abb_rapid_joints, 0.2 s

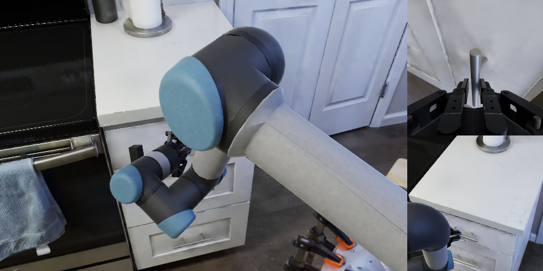R joints -185 -17 89 -189 -155 -46, 649 -151 -135, 10 -92 -37, 34 -32 88, 17. Camera 199 470 584, 40 -63 -66, -85 -53 0
MoveAbsJ [-185.3,-16.6,89.1,-188.5,-155.4,-46.3], vmax, fine, tool0;
g_MoveTo 17.1;

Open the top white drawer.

MoveAbsJ [-185.7,-16.6,89.1,-188.4,-155.4,-46.3], vmax, fine, tool0;
g_MoveTo 16.8;
